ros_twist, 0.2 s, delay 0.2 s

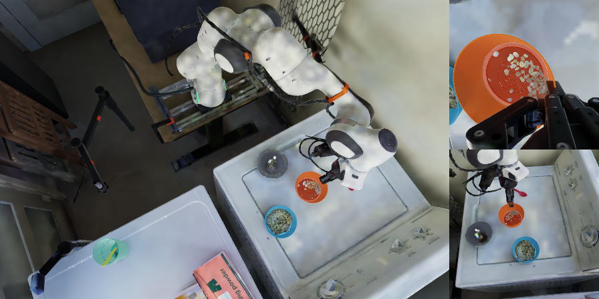R 624 157 92, 1 -25 -97, 3 97 -25, 3. Camera 636 -267 1158, -26 14 -95, 48 88 0

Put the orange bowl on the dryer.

twist: {linear: {x: 0.000, y: 0.000, z: 0.000}, angular: {x: 0.00, y: 0.00, z: 0.00}}
gripper: {position: 0.000}
